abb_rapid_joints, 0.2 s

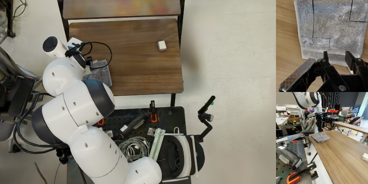R joints 33 35 -7 -116 -15 148 25, 542 227 87, 6 -21 -98, -25 94 -22, 40. Camera 99 -47 1297, 25 0 -97, -1 -100 -1
MoveAbsJ [32.9,34.8,-7.4,-115.8,-15.1,148.2,25.5], vmax, fine, tool0;
g_MoveTo 39.9;

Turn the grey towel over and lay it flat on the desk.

MoveAbsJ [36.6,33.7,-7.8,-116.9,-16.2,146.3,29.6], vmax, fine, tool0;
g_MoveTo 40.1;
